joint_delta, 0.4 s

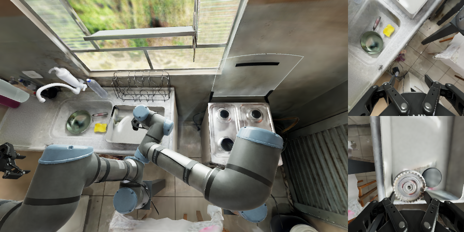R joints -26 -115 -93 -62 90 -24, 390 208 203, 0 0 -100, 100 -4 0, 84. L joints -2 -96 -91 -83 90 138, 149 829 383, -1 0 -100, -77 -64 0, 88. Camera 145 -1 1083, 37 9 -93, 3 -100 -8

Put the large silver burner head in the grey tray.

R507495505498500508461
